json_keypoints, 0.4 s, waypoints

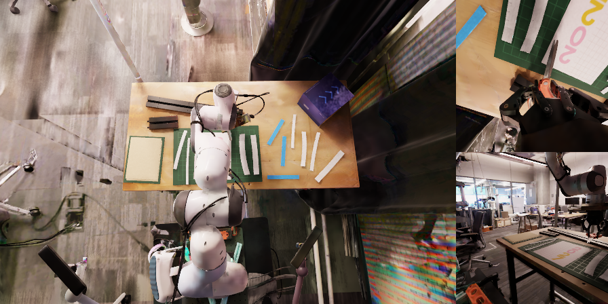R 691 -68 64, -1 -1 -100, -35 94 -1, 32. Camera 225 -60 1308, 24 -1 -97, -3 -100 0
{"arm": {"points": [691.9, -66.4, 184.1, 700.0, -92.1, 64.3, 682.1, -43.2, 63.9]}}

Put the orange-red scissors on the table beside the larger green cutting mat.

{"arm": {"points": [761.1, -205.8, 179.7, 765.4, -214.0, 59.6, 755.7, -196.5, 59.7]}}
